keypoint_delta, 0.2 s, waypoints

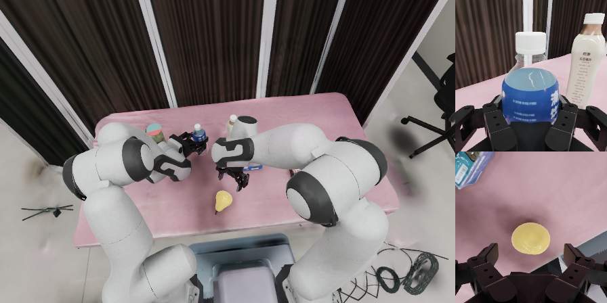R -20 1020 522, -21 94 -27, 80 0 -61, 85. L -156 1019 777, 58 21 79, 81 0 -59, 58. Camera 1135, -2 83 56, 100 3 0

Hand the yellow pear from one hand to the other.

R481542477501500507494499498 L499502499468501524531501477
